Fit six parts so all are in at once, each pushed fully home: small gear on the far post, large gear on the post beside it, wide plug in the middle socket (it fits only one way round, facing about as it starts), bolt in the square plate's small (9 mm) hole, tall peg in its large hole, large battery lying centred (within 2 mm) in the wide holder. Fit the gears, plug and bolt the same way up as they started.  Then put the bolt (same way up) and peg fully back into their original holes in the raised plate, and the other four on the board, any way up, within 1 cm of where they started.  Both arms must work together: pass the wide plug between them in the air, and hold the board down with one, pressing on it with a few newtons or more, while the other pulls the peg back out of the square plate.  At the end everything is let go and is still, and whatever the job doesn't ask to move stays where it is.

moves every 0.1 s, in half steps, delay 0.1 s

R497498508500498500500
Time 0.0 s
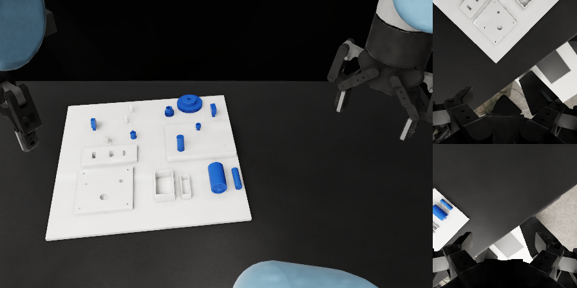C545 R552606360498600498580500439085 L428605353498600499577501436085

R491496533500492500500
R478494567500482500500
R461498602500474500500
R438504629502466499500
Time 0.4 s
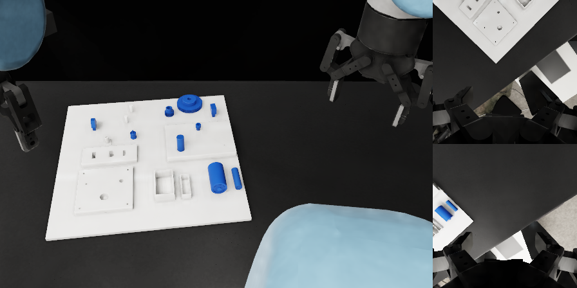C545 R549605368499600498584500445085 L428605353498600499577501436085

R413518652502462499500
R384534665502456499500
R356556667500454500500
R332576656500454500500
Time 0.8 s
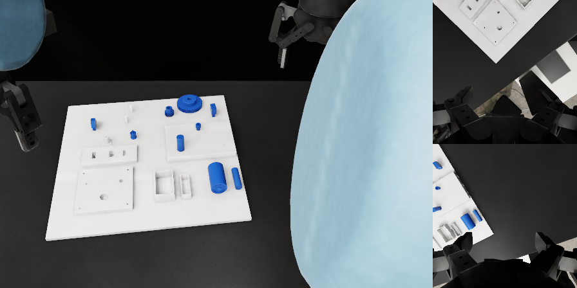C545 R532609396499600499595500467085 L428605353498600499577501436085

R313592639500456500500
R306602613500458500500
R311606587500462500500
R334600561499468498500
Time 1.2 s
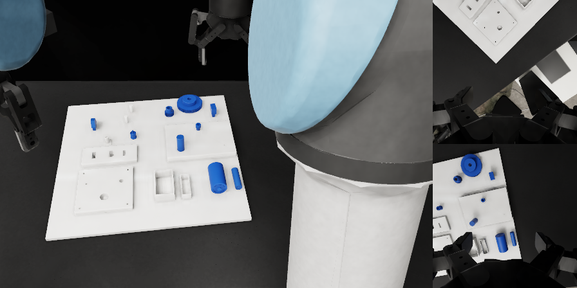C545 R499625421499600500600501495085 L428605353498600499577501436085

R369584536501476497500
R418554518500484500500
R462526504500492500500
R491508500
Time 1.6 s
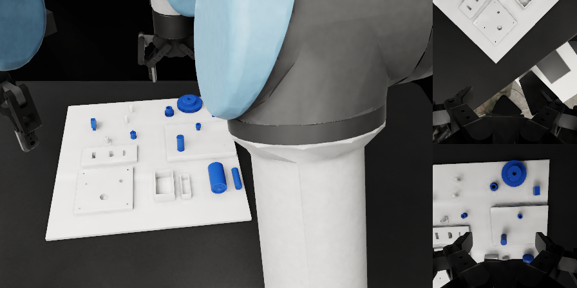C545 R477638428500600500600500509085 L428605353498600499577501436085

R499504498
R499504498
R499504498
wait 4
R500516515
R507554558
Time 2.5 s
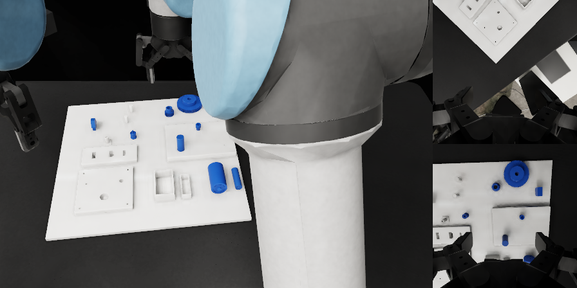C545 R477639428500600500600500510085 L428605353498600499577501436085

R516604607500496500500
R526638633500494500500
R530640623500494500500
R524604586
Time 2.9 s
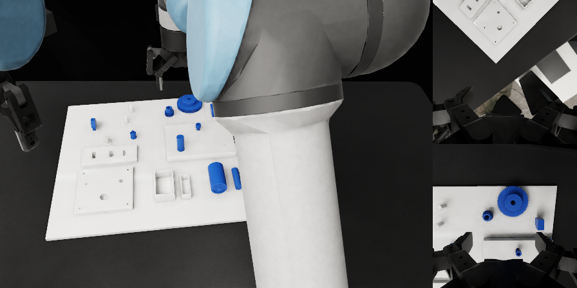C545 R479658446500600500599500512085 L428605353498600499577501436085

R515550542
R507510515
R504496505
R504496505
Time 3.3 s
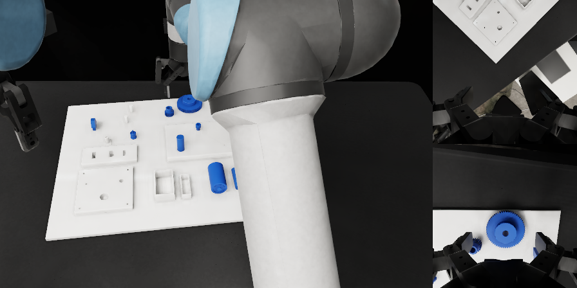C545 R481667454500600499599500513085 L428605353498600499577501436085

R506498504
R505498502
R503498503
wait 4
R500506500
R499520498
R501526497
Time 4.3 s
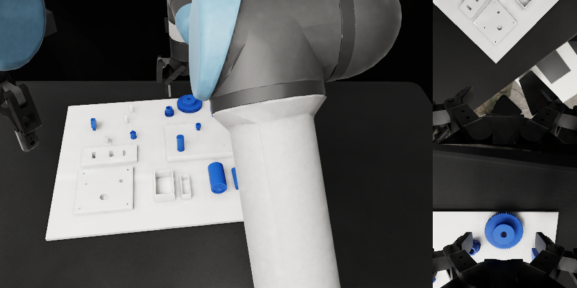C545 R481668454500600500599500513085 L428605353498600499577501436085

R500520496
R499510498
R499506498
R499506498
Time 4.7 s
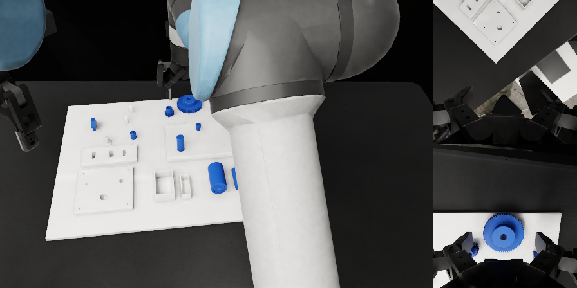C545 R482670454500600500599500513085 L428605353498600499577501436085

R499506498
R499506498
R499504498
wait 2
R499502498500500500460
R499502498500500500460
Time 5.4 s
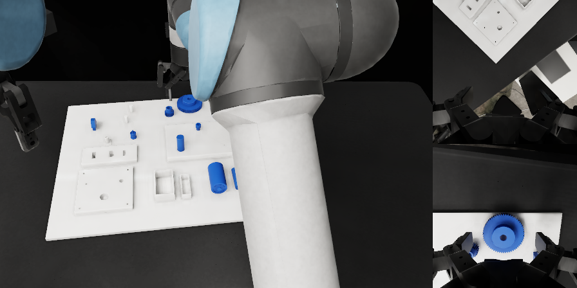C545 R482670454500600500599500513083 L428605353498600499577501436085

R499502498500500500460
R500500500500500500460
R500500500500500500460
R500500500500500500460
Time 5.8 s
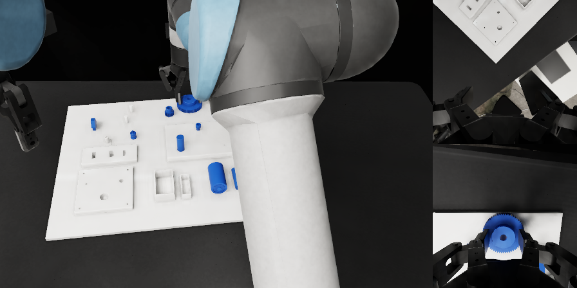C545 R482671454500600500599500513035 L428605353498600499577501436085

R501494497500500500469
R500496500500500500469
R500496500500500500469
hold
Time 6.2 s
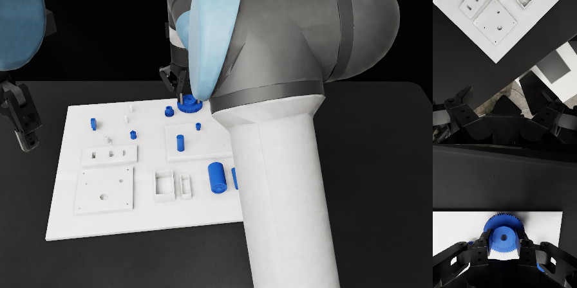C545 R482670454500600500599500513031 L428605353498600499577501436085

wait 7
R500492500
R500488500
R492474497
R485462496
R475454489
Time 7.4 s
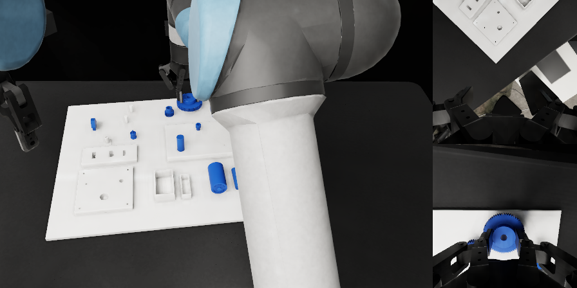C545 R481668453500600499599500513031 L428605353498600499577501436085

R470454487
R479468492
R490482498
R498494501
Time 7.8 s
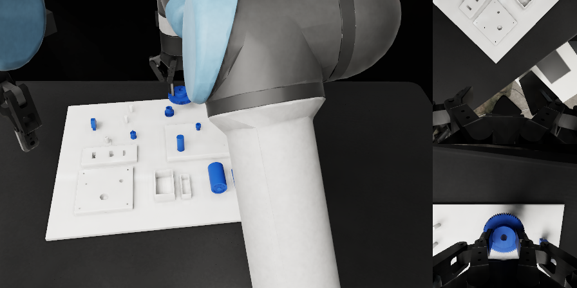C545 R477662452500600499599500513031 L428605353498600499577501436085

R498494501
R500496500
R500496500
hold
hold
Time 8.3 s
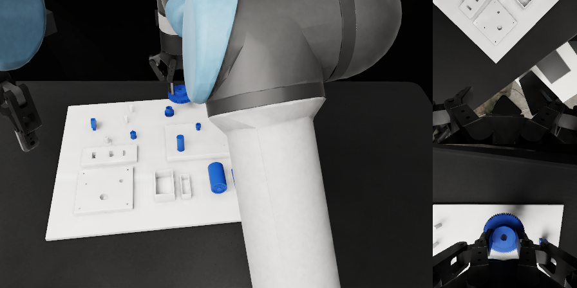C545 R477661452500600500599500513031 L428605353498600499577501436085

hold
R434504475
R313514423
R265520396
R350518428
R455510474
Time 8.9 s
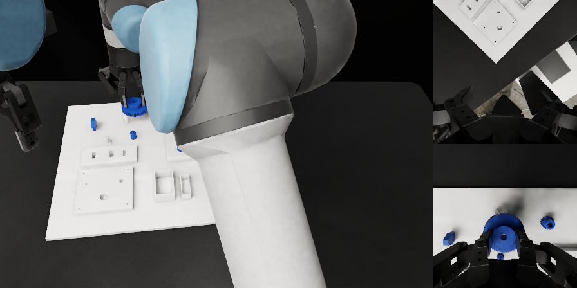C545 R448663439500600500599500513028 L428605353498600499577501436085

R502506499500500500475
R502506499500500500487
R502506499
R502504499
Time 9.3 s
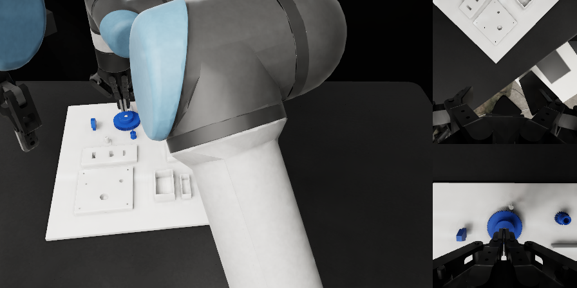C545 R445663438500600500599500513001 L428605353498600499577501436085

R502504499
R502504499
R502504499
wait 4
R500502500500500500540
R500502500500500500540
R500502500500500500540
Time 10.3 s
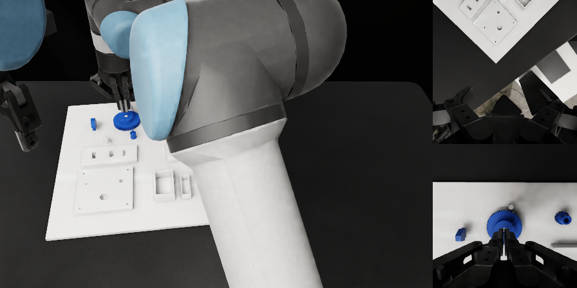C545 R445664438500600500599500513009 L428605353498600499577501436085

R500500500500500500534
R500500500500500500521
R500500500500500500508
hold
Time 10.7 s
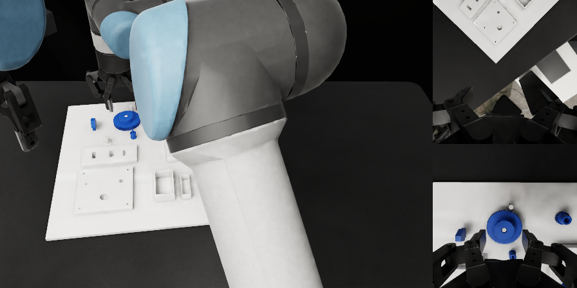C545 R445664438500600500599500513050 L428605353498600499577501436085

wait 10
R500514500
R500540500
R499552498
R499534498
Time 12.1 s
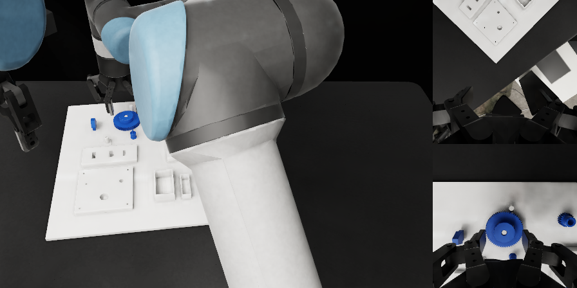C545 R445668438500600500599500513050 L428605353498600499577501436085

R499510498
hold
hold
hold
R500500500500500500460
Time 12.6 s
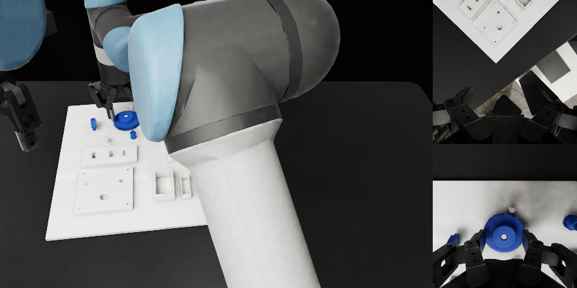C545 R445671438500600500599500513050 L428605353498600499577501436085

R500500500500500500460
R500500500500500500460
R500500500500500500468
R500500500500500500469
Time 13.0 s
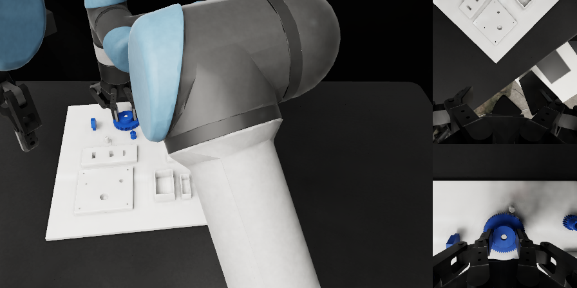C545 R445671438500600500599500513031 L428605353498600499577501436085

R500500500500500500469
hold
hold
hold
hold
hold
hold
hold
hold
hold
hold
R500502500
hold
hold
R500504500
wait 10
R500504500498500501519
R500502500498500501519
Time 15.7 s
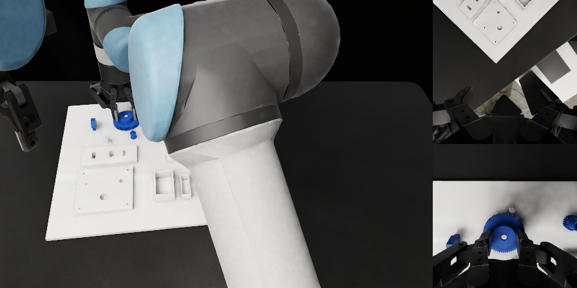C545 R445671438500600500599500513031 L428605353498600499577501436085

R499498498500500500519
R500492500500500500512
R500478500
R498464501
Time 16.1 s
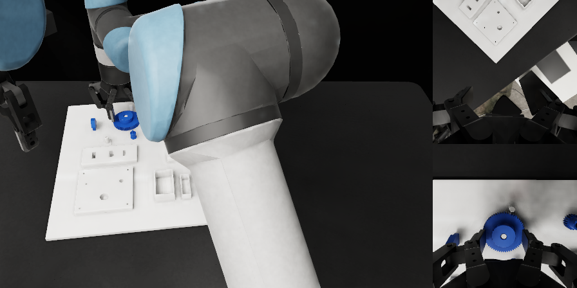C545 R445671437500600500599500513050 L428605353498600499577501436085

R507456506502500499484
R515454509502500499484
R513466509503500501486
R506478508
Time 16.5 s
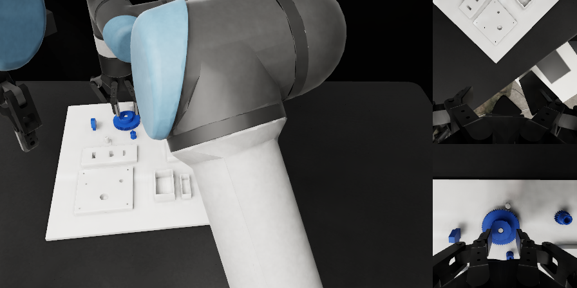C545 R447665437501600499599499513034 L428605353498600499577501436085

R501488506
R500488504
R500488504
R499492503
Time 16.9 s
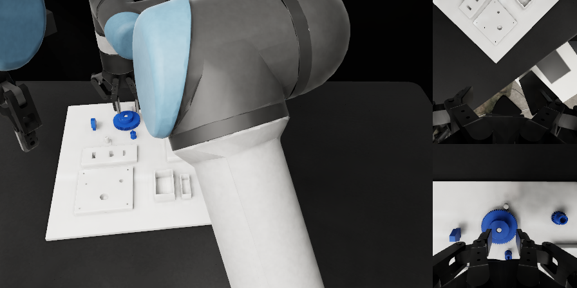C545 R447664438500600500599500513034 L428605353498600499577501436085

R501494502
R501496502
hold
hold
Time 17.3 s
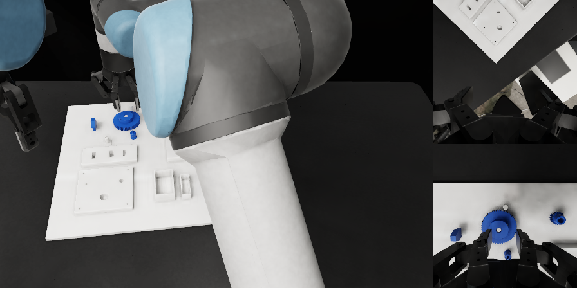C545 R447663438500600500599500513034 L428605353498600499577501436085

hold
R545506517
R631520546
R667524551
R611516531
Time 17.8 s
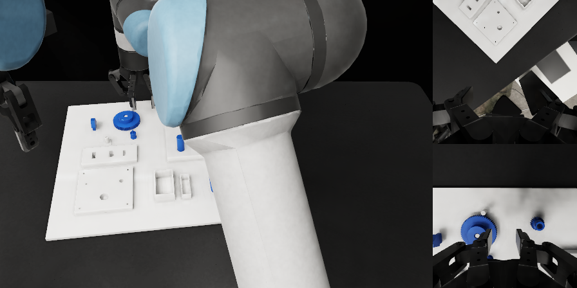C545 R461665443500600500599500513034 L428605353498600499577501436085

R534506507
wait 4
R499510498
R499524498
R499530498
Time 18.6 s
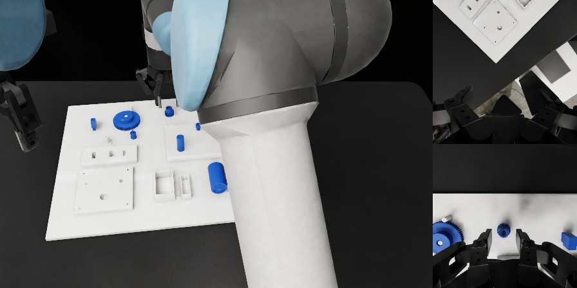C545 R470667446500600501599500513034 L428605353498600499577501436085

R499522498
R499512498
R499508498
R499506498
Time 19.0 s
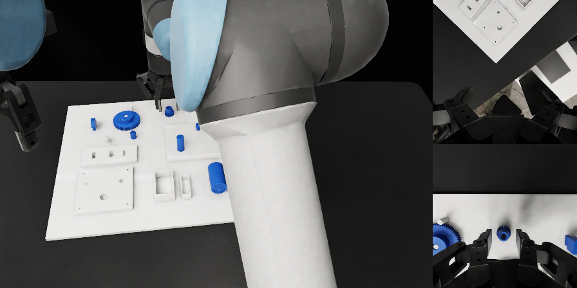C545 R470669446500600501599500513034 L428605353498600499577501436085

R499506498
R499504498
hold
hold
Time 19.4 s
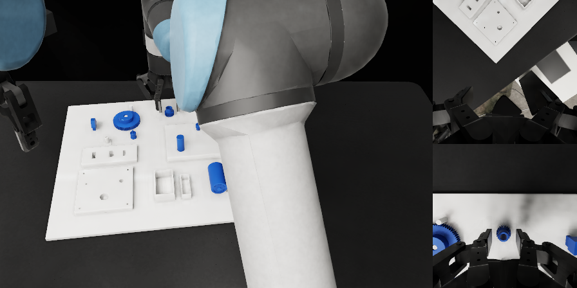C545 R470670445500600500599500513034 L428605353498600499577501436085

R499502498500500500466
R499502498500500500466
R500500500500500500469
R500500500500498500484
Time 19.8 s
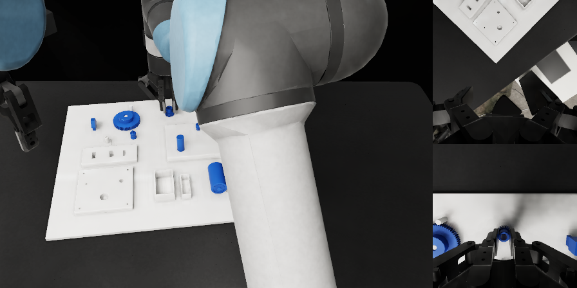C545 R470670445500600500599500513015 L428605353498600499577501436085

R500500500500498500486
R500500500500500500486
R500500500500500500486
hold
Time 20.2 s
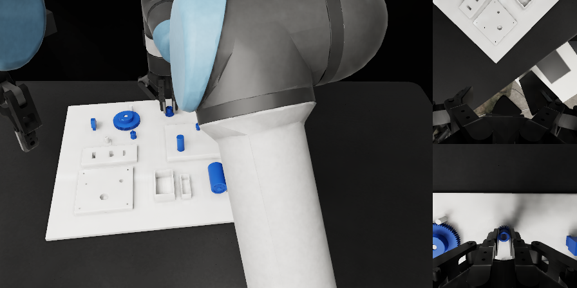C545 R470670445500600500599500513014 L428605353498600499577501436085

hold
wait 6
R500494500
R500490500
R483466501500494500490
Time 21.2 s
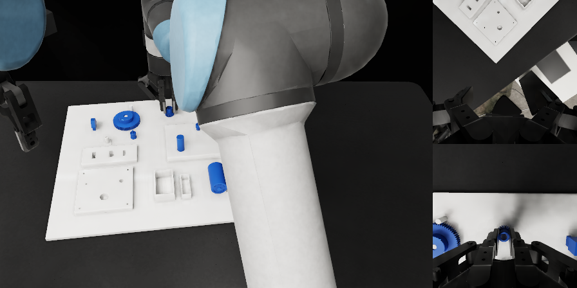C545 R470670445500600500599500514014 L428605353498600499577501436085

R465444505500488500490
R469450505500488500490
R486474504
R499492503
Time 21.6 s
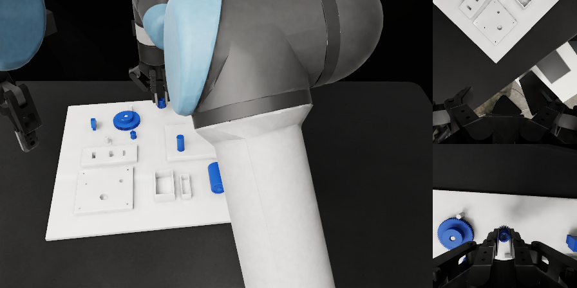C545 R466664445500600499598500519014 L428605353498600499577501436085

R499492503
R499492503
R501494502
R501496502
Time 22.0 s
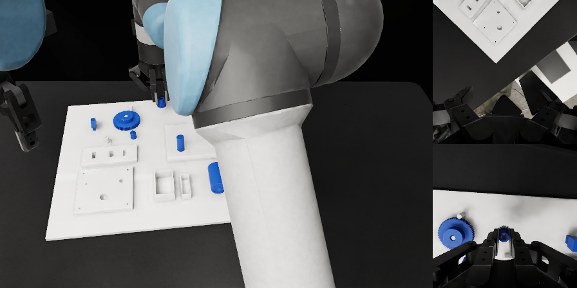C545 R466663446500600499598500519014 L428605353498600499577501436085

hold
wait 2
R478498504
R425500510
R381504513500498500490
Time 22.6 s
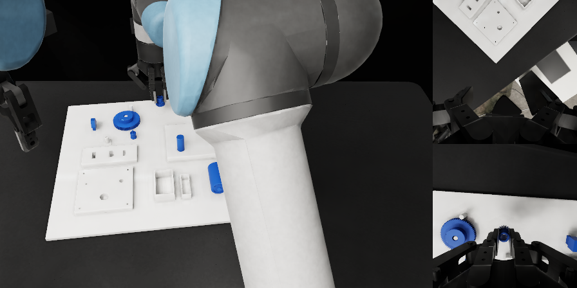C545 R463663446500600500598500519014 L428605353498600499577501436085

R387508508
R439508502
R483508497
R500508496
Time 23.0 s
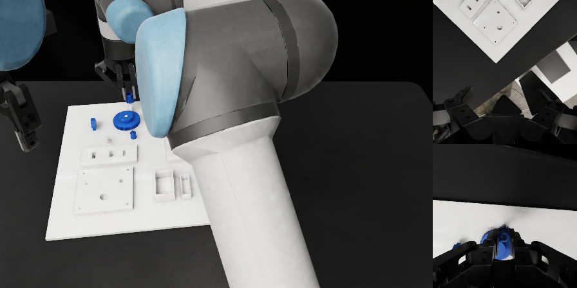C545 R447662448500600500598500520014 L428605353498600499577501436085

R501508497
R499508498
R499508498
R499506498
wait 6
R502506499
R504510498
R502512499
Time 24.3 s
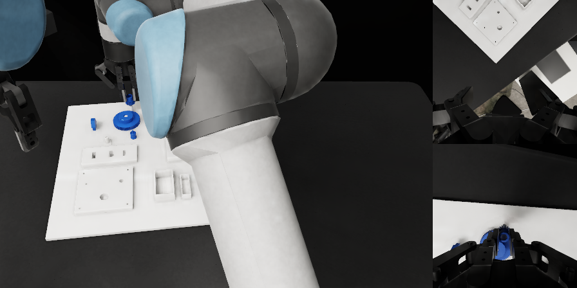C545 R447664447500600500598500520014 L428605353498600499577501436085

R502510499
R501508502
R501504502
R501504502
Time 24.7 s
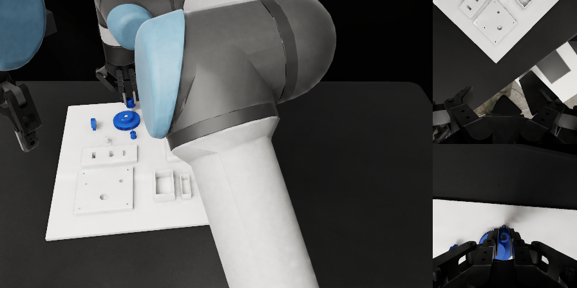C545 R447666447500600500598500520014 L428605353498600499577501436085

hold
R501504502
R501504502
R501506502
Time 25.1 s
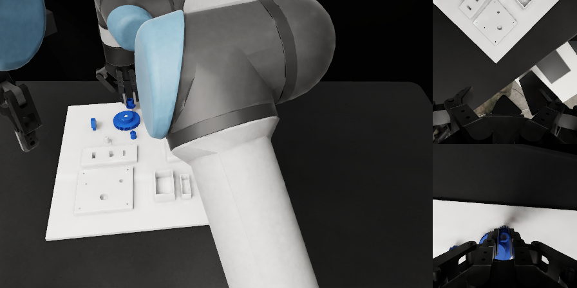C545 R447666447500600500598500520014 L428605353498600499577501436085

R501506502
R501506502
R502506499
R502506499
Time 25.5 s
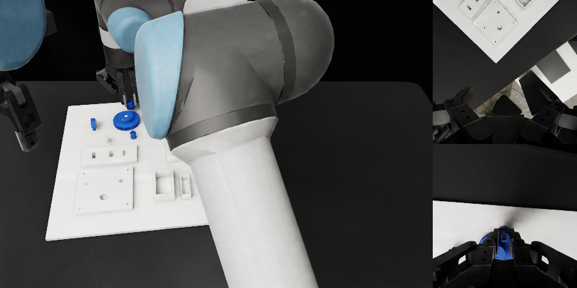C545 R447667447500600500598500520014 L428605353498600499577501436085

R501506502
R501504502
hold
R502502499
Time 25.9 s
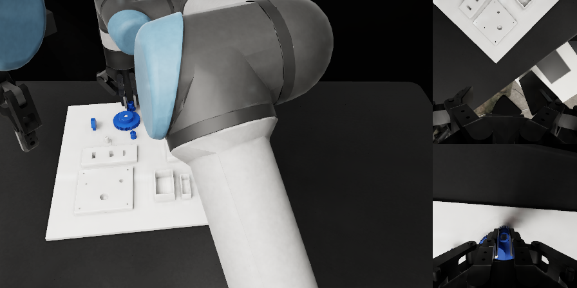C545 R447668447500600500598500520014 L428605353498600499577501436085

R501504502
hold
R501502502
R502502499
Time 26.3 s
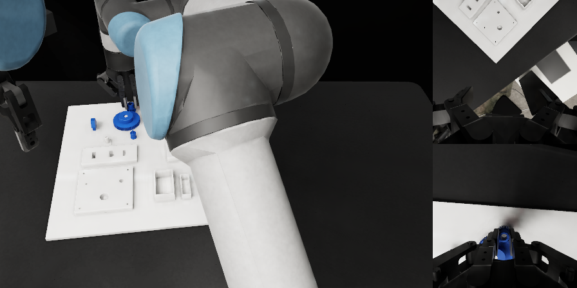C545 R447669447500600500598500520014 L428605353498600499577501436085

R503502501
R501502502
R501502502
hold
